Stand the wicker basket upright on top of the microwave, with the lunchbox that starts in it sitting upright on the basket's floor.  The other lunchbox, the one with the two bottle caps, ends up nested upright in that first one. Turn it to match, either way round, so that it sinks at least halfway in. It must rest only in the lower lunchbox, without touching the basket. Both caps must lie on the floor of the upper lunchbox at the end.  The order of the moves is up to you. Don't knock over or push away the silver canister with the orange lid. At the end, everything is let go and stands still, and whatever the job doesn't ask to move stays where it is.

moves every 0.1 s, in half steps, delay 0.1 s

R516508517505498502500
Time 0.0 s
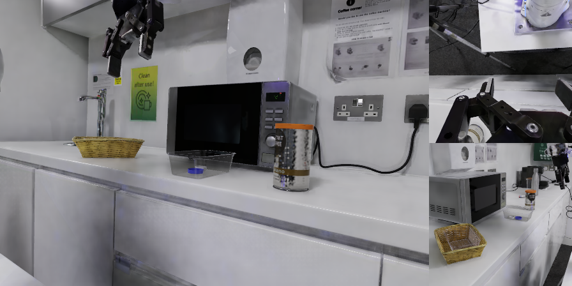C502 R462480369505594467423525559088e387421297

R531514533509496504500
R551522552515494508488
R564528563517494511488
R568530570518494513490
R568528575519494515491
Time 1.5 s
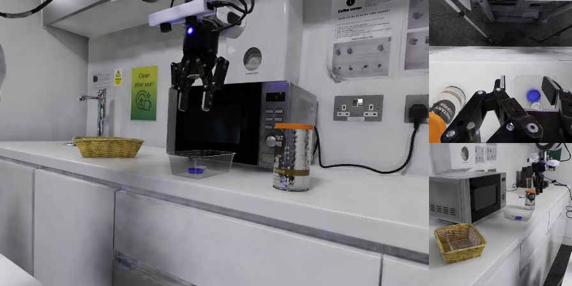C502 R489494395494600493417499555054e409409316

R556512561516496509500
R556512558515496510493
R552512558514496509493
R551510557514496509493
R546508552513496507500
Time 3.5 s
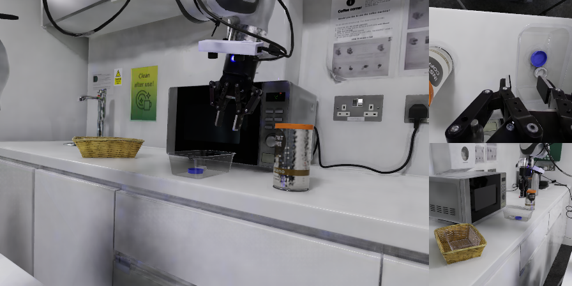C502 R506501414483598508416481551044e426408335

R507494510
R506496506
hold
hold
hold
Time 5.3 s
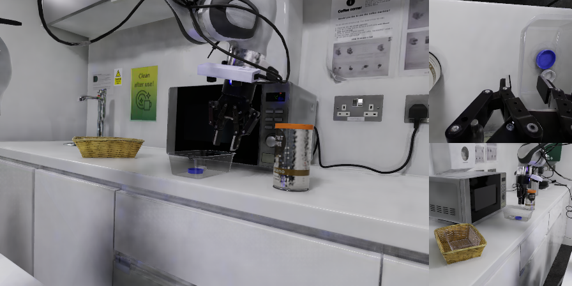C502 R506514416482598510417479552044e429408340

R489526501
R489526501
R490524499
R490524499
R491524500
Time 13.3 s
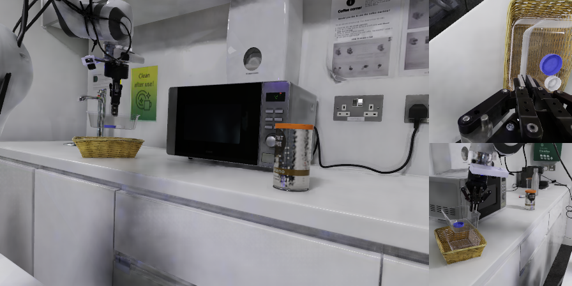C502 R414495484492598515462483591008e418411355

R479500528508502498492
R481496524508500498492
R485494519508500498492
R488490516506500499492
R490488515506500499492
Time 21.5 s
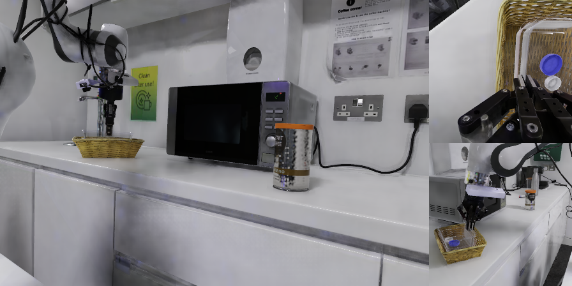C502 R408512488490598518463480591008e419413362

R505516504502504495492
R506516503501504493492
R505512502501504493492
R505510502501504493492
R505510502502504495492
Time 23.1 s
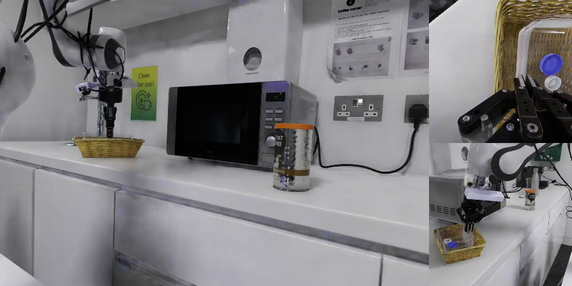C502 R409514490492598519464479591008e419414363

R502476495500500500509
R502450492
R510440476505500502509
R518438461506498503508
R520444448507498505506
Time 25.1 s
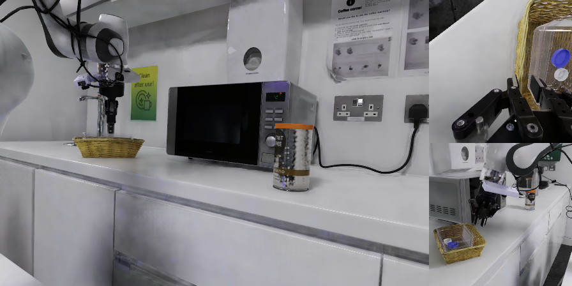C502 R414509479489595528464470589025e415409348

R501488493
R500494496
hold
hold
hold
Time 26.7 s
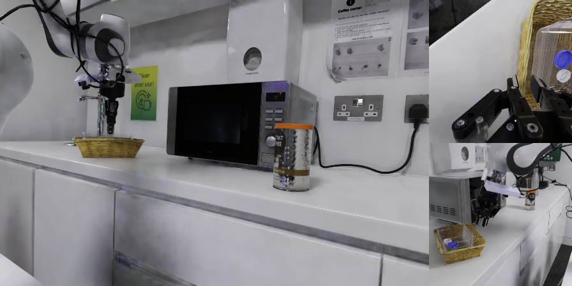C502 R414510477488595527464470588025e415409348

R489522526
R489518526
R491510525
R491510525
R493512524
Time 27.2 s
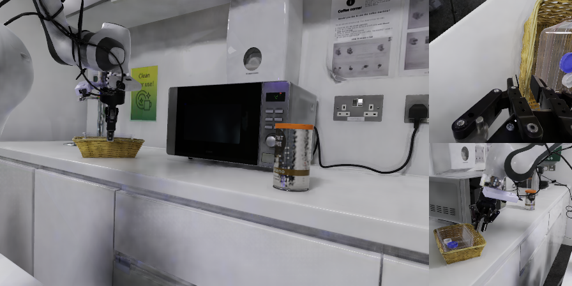C502 R413515479487595527465470589025e416410351

R492510523
R492512523
R492514523
R494510522
R493508520
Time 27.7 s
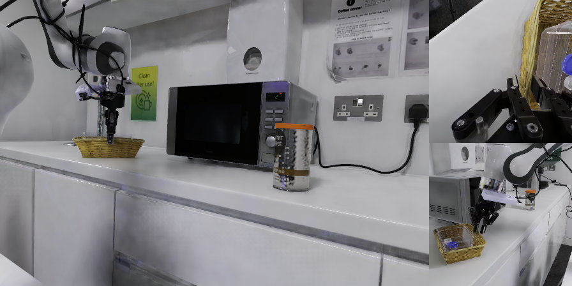C502 R413517480486595527465470589025e417410353

R494506519
R494504519504500495495
R494502519504500495495
R493500517
R495500516
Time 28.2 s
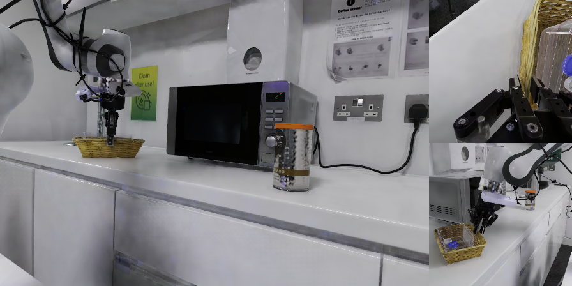C502 R413518480486595527465470589020e417410354

R495500516
R494500515
R496500509
R498498505
hold
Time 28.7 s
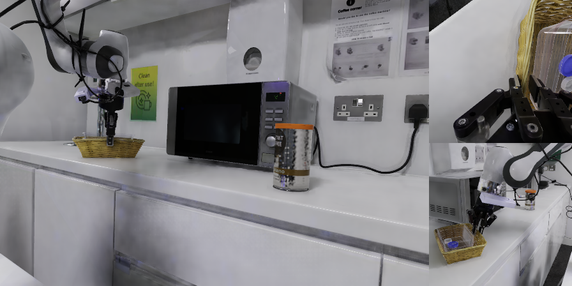C502 R412519482488595529464469588020e417411355

hold
R502498499500500500480
R501500497500500500480
R501500497500500500483
R501500497500500500492
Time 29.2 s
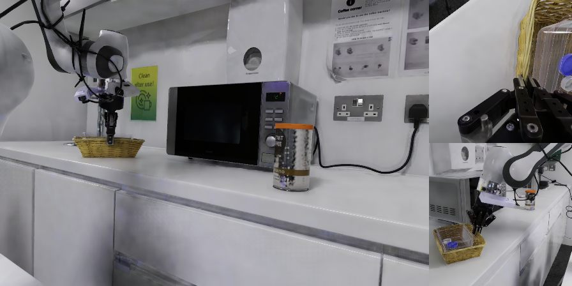C502 R412518482488595529464469588008e417411355

R501500497500500500492
R501500497500500500492
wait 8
R501476497500502500492
R502452499500504500492
R504410498498510501492
R505370497497514499492
R510342497497518499492
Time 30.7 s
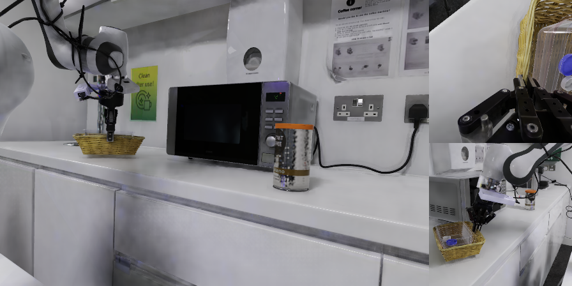C502 R412514483488595529467468589008e417410353

R514328497499522498492
R519328497499524498492
R520334496497524499492
R523338497497526499492
R525340500497526499492
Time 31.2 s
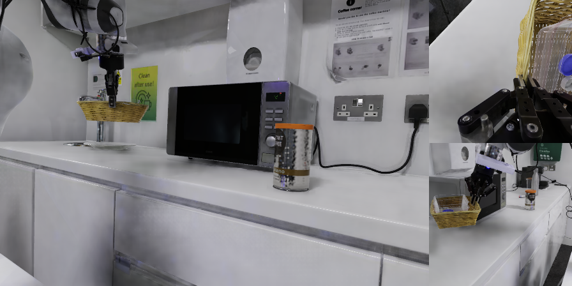C502 R414484483493595531479468592008e414408344

R527342504498528501492
R530342504498528501492
R540344503496532502492
R551348502496534502492
R575360500496536502492
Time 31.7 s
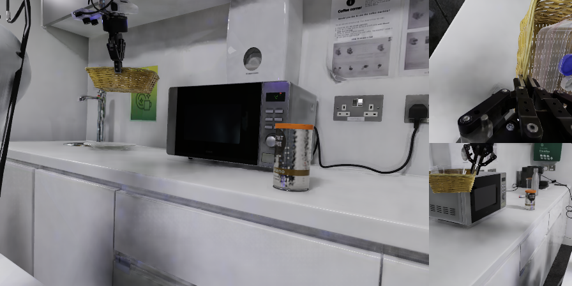C502 R419456482499595532496468595008e413408341

R595374503496538502492
R603410506496536502492
R604440507497532504492
R600462508497528504492
R567478507497518504492
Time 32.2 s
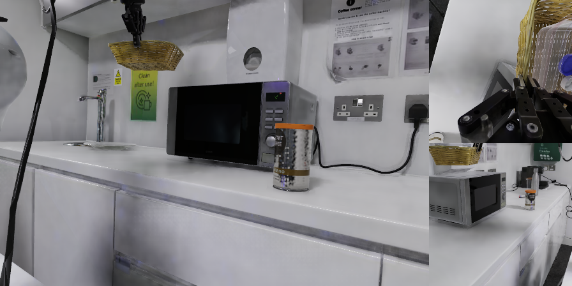C502 R436437480507595532518468593008e415408344

R567486502496516502492
R571492500498516501492
R584494496498520501492
R567494498498514501492
R572500498498514501492
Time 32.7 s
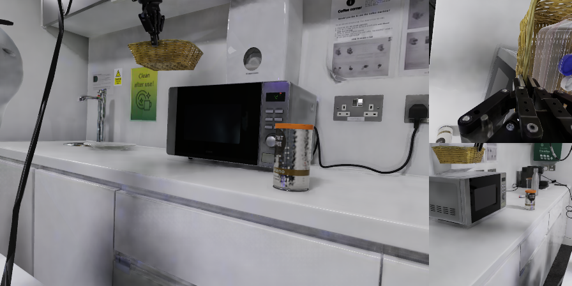C502 R450437479510595530529468590008e418408346

R574504499498514501492
R585508497500516500492
R566506501501512502492
R572508502501514502492
R574508503503514501492
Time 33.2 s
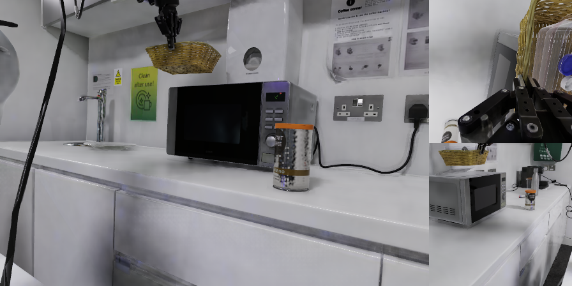C502 R464440476512595528537470588008e421409347

R588512503502516499492
R569508506504512498492
R571510505504512498492
R575512505504514498492
R582516501502516499492
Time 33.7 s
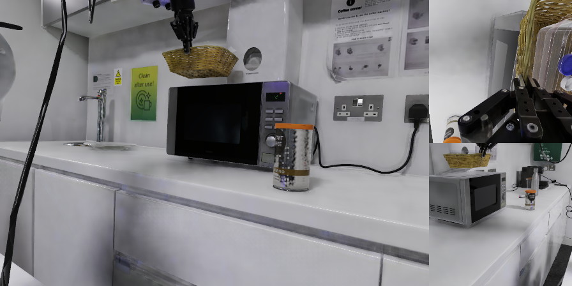C502 R477443475514595527545470584008e423409349

R570512503502512499492
R560518506502510499492
R548520508504508498492
R543522508504508498492
R538520507502506499492
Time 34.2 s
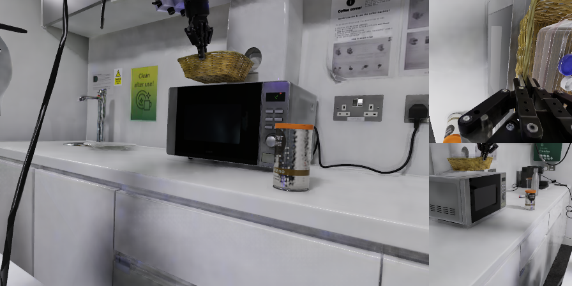C502 R489447473516595525551470581008e426410351

R525522505
R516520505
R507520505
R505516504
R505514504
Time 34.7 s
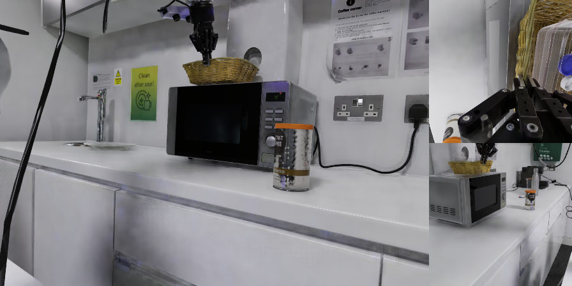C502 R492452474516596525553470580008e427410352

R504514503
R504514503
R503510501
R502508499
R501506497
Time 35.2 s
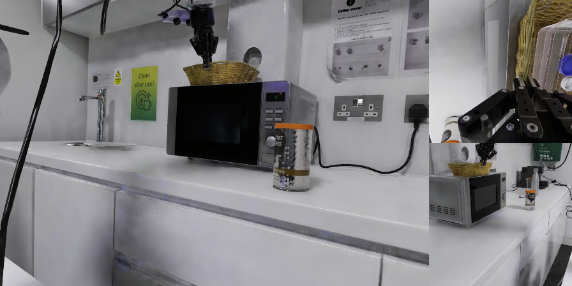C502 R492454474517595525552470580008e427410352

R501506497
R500506496
R500506496
R500506496
R500506496
R500504496
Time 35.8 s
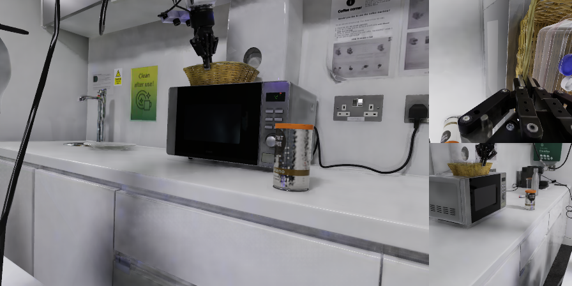C502 R493454474517595526552469579008e427410351

R500504496
R501504497
R501504497
R501504497
R501504497
R501504497
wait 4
R500502500500500500519
R498500501500500500519
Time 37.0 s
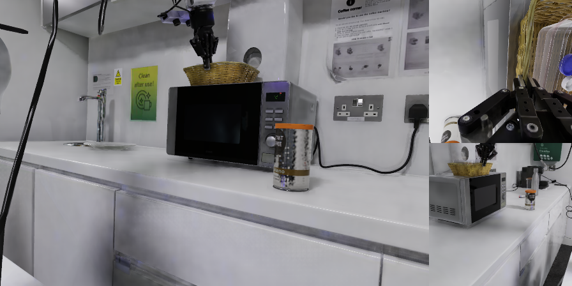C502 R493455474517595526552469579008e426410351

R494478494500500500519
R488446491502500499510
R476400481
R468364470
R461370462504498500527
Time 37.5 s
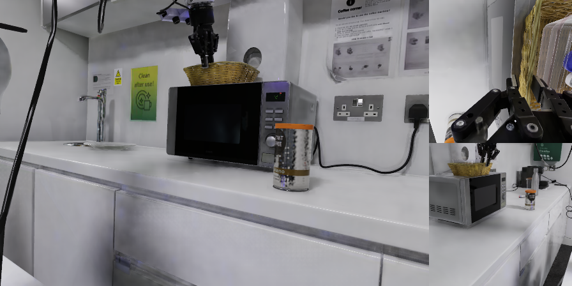C502 R492452471517595524553470579027e426410349

R461396462504498500527
R464428467503498501525
R467454477504498503539
R471468484504496503530
R473478487504496503522
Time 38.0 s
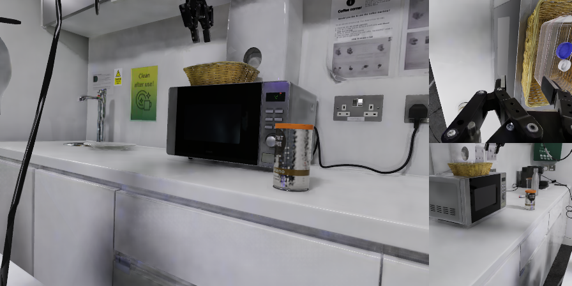C502 R487438462519595524553469579059e422408344

R473480487504496503513
R474480489504496503505
R474478489504496503510
R474478489505496504511
R472478490506496503511
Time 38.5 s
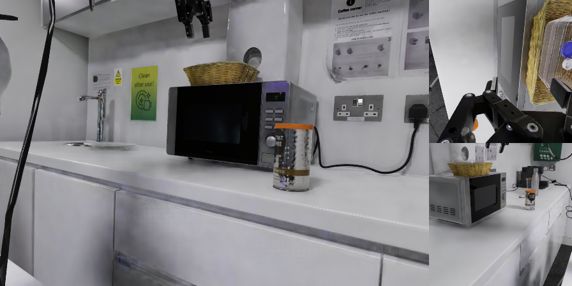C502 R485437459519595524553470579080e420408341

R475478495506496503500
R477480499506496503500
R480480504506496503500
R481482508506496503500
R483482511506496503500
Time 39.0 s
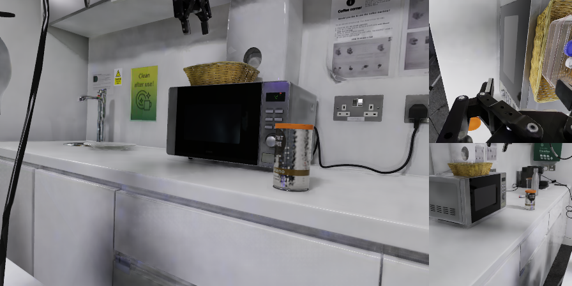C502 R484437457519595523553470579088e418407339

R483480511506496503500
R485482510506496503500
R491484509504496503500
R496488509
R502492508
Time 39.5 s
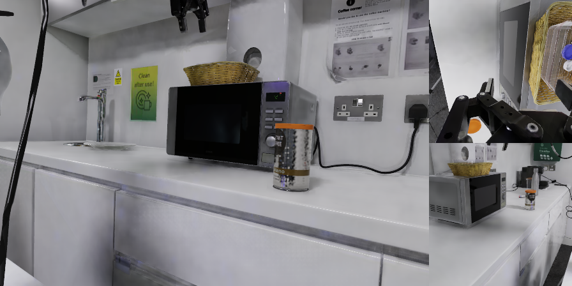C502 R482435457518595526553469579088e418407338

R504496507
R503500505
R503502505
R503502505
R502502504
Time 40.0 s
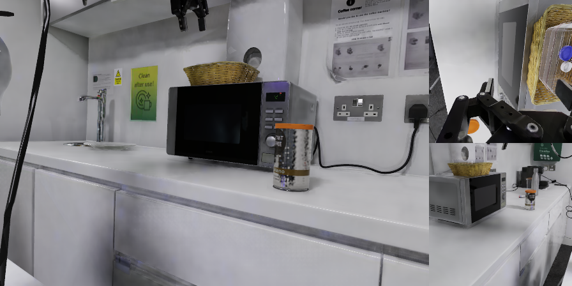C502 R482434458517595526552468579088e418407338

hold
hold
R498500496
R498498496
hold
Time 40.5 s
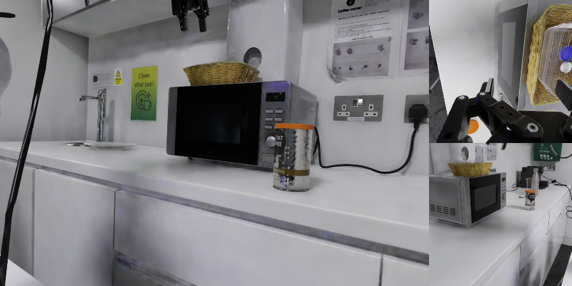C502 R482434459517595526552469580088e419407339

hold
hold
hold
hold
hold
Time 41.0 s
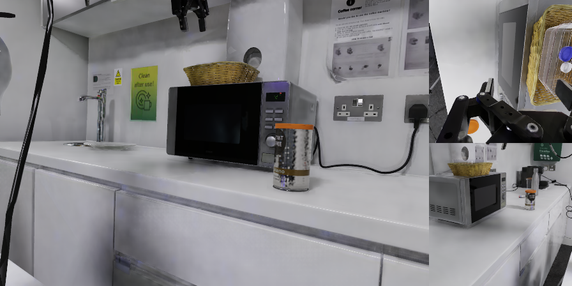C502 R482434459517595526552469580088e419407339

hold
hold
hold
hold
hold
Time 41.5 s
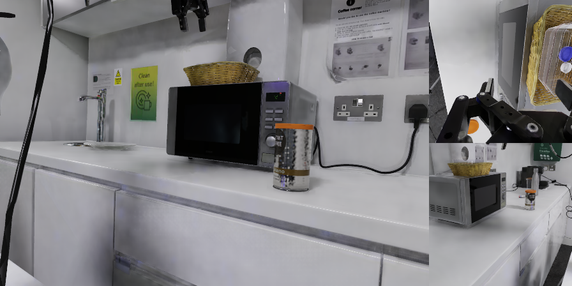C502 R482434459517595526552469580088e419407339

hold
hold
hold
hold
hold
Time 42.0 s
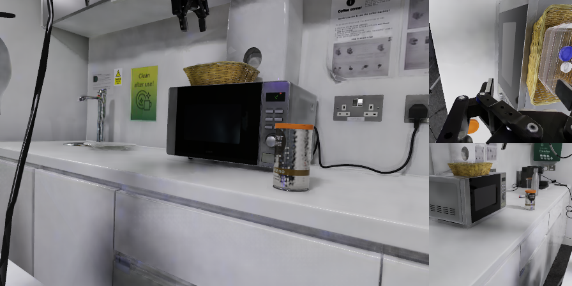C502 R482434459517595526552469580088e419407339

done
